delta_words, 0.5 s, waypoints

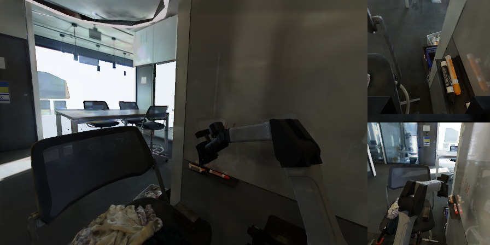R 120 331 737, -46 64 61, 74 -9 66, 34. Camera 537, 1 15 99, 100 -5 0

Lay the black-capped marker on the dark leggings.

R right 31 down 23 away 36 tipnear 1 ccw 2 open 1
